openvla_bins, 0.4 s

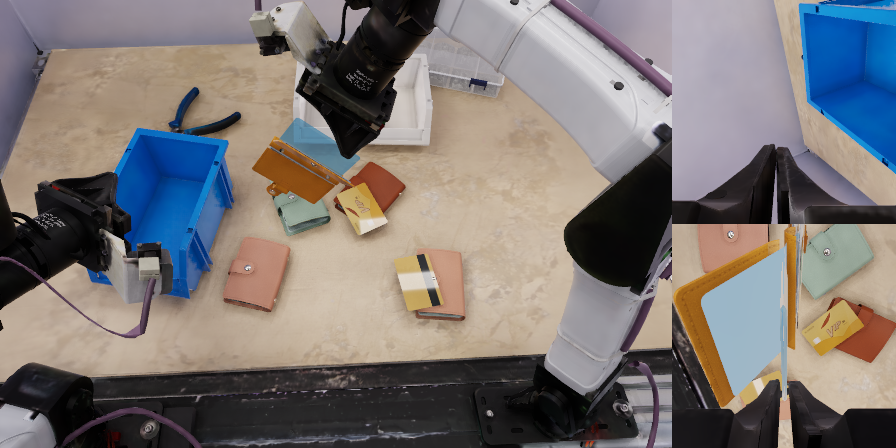R 11 -98 596, -46 42 78, 25 -78 57, 6. L -263 -46 579, 42 -46 78, -20 80 57, 0. Camera 702, 0 -53 -85

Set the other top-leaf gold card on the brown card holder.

126 150 140 125 156 96 0 127 128 128 127 127 127 0
